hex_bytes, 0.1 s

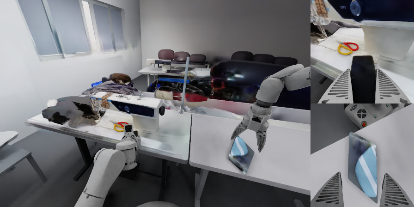R 490 506 502, 0 100 0, -73 0 68, 119. L -142 545 580, -13 56 82, 99 0 15, 73. Base. Camera 581, 0 46 89, 100 0 0

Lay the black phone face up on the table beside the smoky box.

80080080080080080000081080A7FB7FD8017F872F800800800
